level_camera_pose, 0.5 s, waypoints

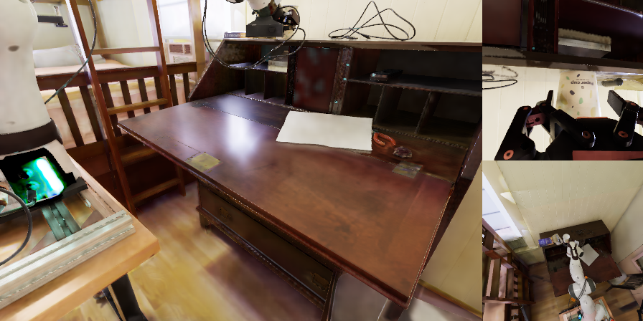R 163 -11 1043, 47 42 78, -86 2 52, 88. Camera 281, 0 48 88, 100 1 0
R541497511547542578414502552088

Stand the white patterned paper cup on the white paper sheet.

R543499512546542578414500551088
